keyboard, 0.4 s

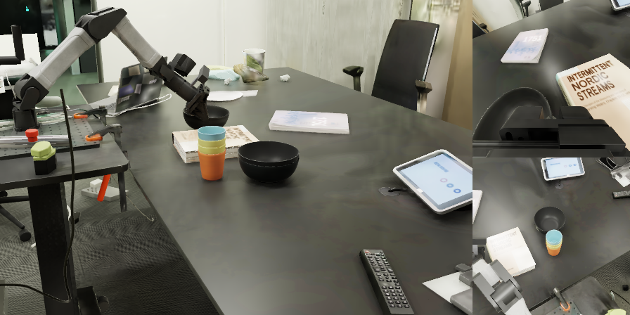R -107 496 1652, 77 63 10, -1 17 -99, 4. Camera 556, 0 36 93, 100 0 0

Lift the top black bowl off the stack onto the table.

> d1 f6 w1 x4
